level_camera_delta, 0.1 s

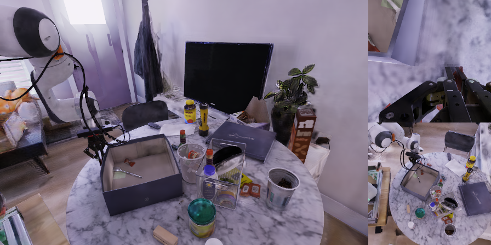R -427 554 699, 17 91 -38, -91 0 -41, 10. Camera 571, -2 45 89, 100 4 0

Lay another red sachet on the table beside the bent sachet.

R497500504500500500490
